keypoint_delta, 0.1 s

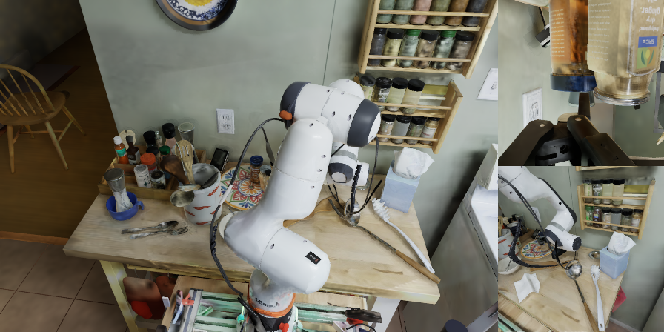R 78 860 1013, -91 22 36, -37 -1 -93, 55. Camera 979, 0 64 77, 100 0 0

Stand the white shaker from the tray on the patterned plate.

R498476503499503496502504505
